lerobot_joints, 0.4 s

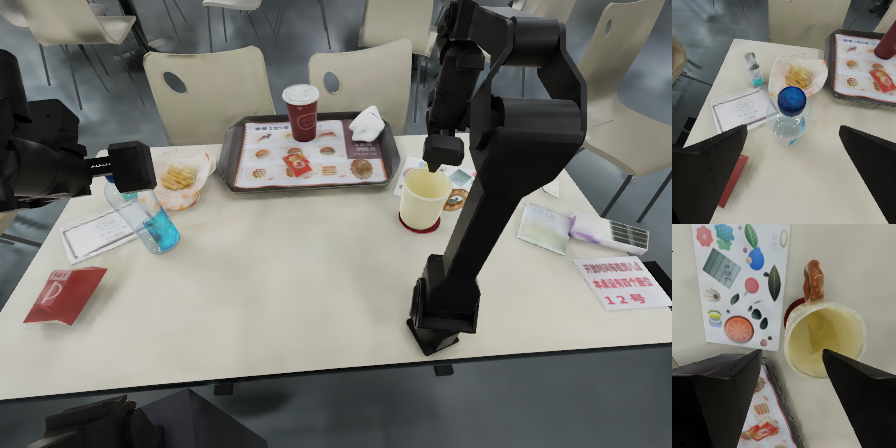R joints -28 94 82 -77 0 97, 259 -367 138, 1 0 -100, -82 57 0, 55. L joints -8 69 64 -44 1 0, 326 178 211, 65 -11 -75, -16 -99 1, 86. Camera -126 -2 547, 58 -24 -78, -38 -92 0
{"right_j1.pos": -28.1, "right_j2.pos": 94.4, "right_j3.pos": 81.6, "right_j4.pos": -77.1, "right_j5.pos": -0.3, "right_j6.pos": 96.9, "right_grip.pos": 64, "left_j1.pos": -8.4, "left_j2.pos": 68.5, "left_j3.pos": 63.7, "left_j4.pos": -43.9, "left_j5.pos": 0.8, "left_j6.pos": 0.3, "left_grip.pos": 100}

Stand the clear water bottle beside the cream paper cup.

{"right_j1.pos": -28.1, "right_j2.pos": 94.4, "right_j3.pos": 81.5, "right_j4.pos": -77.1, "right_j5.pos": -0.3, "right_j6.pos": 96.9, "right_grip.pos": 65, "left_j1.pos": -8.4, "left_j2.pos": 70.3, "left_j3.pos": 63.7, "left_j4.pos": -42.1, "left_j5.pos": 0.8, "left_j6.pos": 0.3, "left_grip.pos": 62}
